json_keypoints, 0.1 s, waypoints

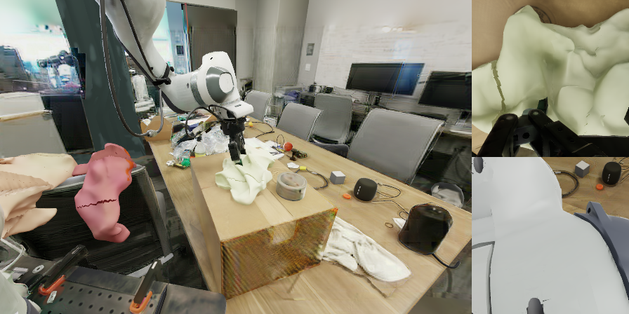R 557 -235 315, 1 -24 -97, 100 6 0, 76. Camera -33 -338 643, 87 19 -45, 21 -98 1
{"arm": {"points": [555.0, -206.5, 432.0, 508.4, -237.6, 315.4, 604.8, -232.3, 315.4]}}

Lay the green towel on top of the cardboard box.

{"arm": {"points": [554.1, -203.1, 451.3, 507.4, -234.0, 334.8, 603.0, -228.7, 334.5]}}
